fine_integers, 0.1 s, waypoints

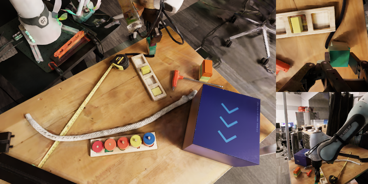R 482 209 85, 2 1 -100, -84 54 -1, 33. Camera 765 -190 602, -30 34 -89, 75 66 0
48207,20884,8539,-15051,27347,-2,3337

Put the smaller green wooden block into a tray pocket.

47726,15850,8657,-16452,26804,-126,0
